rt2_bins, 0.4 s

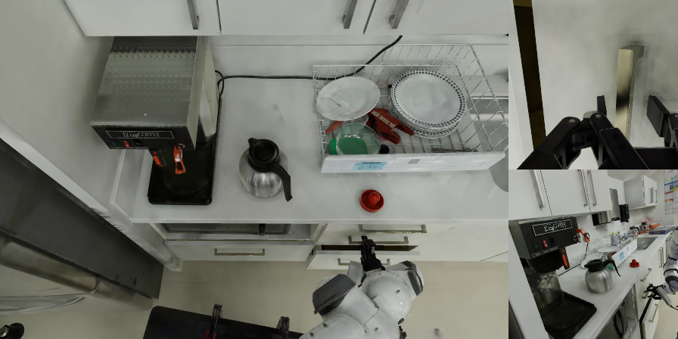R 557 -392 -273, 85 14 -51, 51 7 86, 46. Camera 168 -31 1023, 45 8 -89, 15 -99 -1

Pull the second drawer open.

0 128 129 128 128 128 128 123
